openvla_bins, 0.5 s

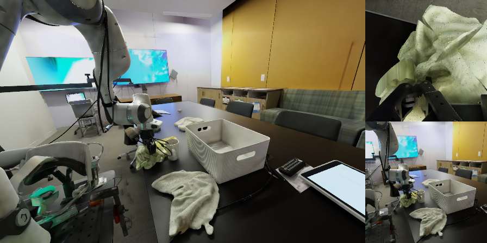R -185 193 759, 5 95 31, -59 -22 78, 47. Camera 445, -5 -95 -30

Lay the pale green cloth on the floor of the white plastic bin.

139 40 101 128 141 132 23
